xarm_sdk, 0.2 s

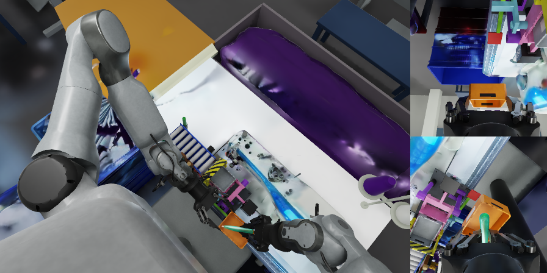R 226 -98 238, -26 38 -89, -81 -59 -2, 15. L 216 -50 202, 6 -86 -51, 100 7 -1, 68. Camera 137 -34 1086, 24 25 -94, 73 -69 0
right.set_servo_cartesian([226.2, -98.3, 237.7, -179.0, 27.1, -53.2])
right.set_gripper_position(139)
left.set_servo_cartesian([215.7, -49.9, 202.2, -179.3, 59.7, 94.8])
left.set_gripper_position(644)

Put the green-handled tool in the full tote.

right.set_servo_cartesian([225.4, -99.2, 230.8, -179.2, 27.1, -53.3])
right.set_gripper_position(0)
left.set_servo_cartesian([215.6, -49.8, 202.0, -179.3, 59.7, 94.8])
left.set_gripper_position(255)
